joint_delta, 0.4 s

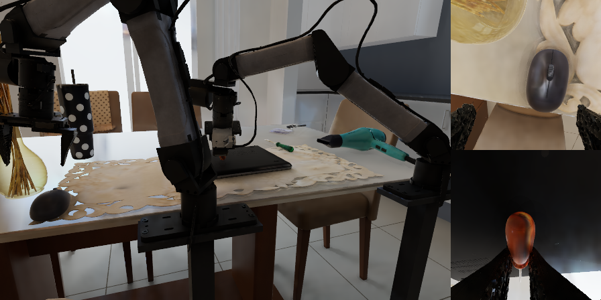R joints 57 145 132 -69 19 -112, 328 134 54, 34 -8 -94, 22 97 0, 18. L joints 54 103 81 -61 -7 49, 192 570 107, -4 15 -99, 8 -98 -16, 94. Camera -423 351 268, 92 -28 -26, -29 -96 0

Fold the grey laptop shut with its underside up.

R501512500504495497482 L502507500417542498501
